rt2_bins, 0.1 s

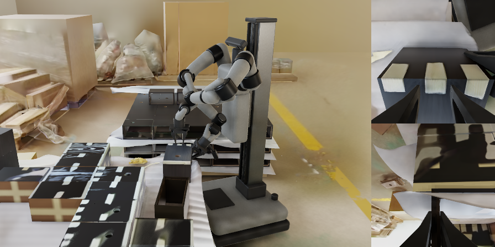R 257 50 39, 56 -23 -80, 38 93 0, 9. L 320 32 126, 0 0 -100, -93 37 0, 35. Camera 852 1648 851, -31 -89 -34, -94 33 0

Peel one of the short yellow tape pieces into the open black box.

0 128 128 128 128 128 128 255 128 128 127 128 128 128 154
